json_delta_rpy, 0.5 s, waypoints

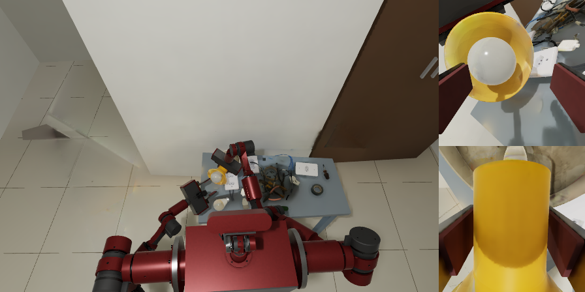R 550 14 112, 23 15 -96, -56 -79 -25, 52. L 440 88 125, 62 -75 -23, -70 -39 -60, 70. Camera -166 41 1382, 56 -1 -83, -5 -100 -3

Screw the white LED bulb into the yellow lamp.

{"right": {"position": {"x": 3.0, "y": 69.7, "z": -9.2}, "rotation": {"roll": 7.6, "pitch": -11.6, "yaw": 33.5}, "grip": 0.10}, "left": {"position": {"x": -98.0, "y": 11.4, "z": -50.5}, "rotation": {"roll": -16.5, "pitch": 30.2, "yaw": 4.6}, "grip": 0.75}}
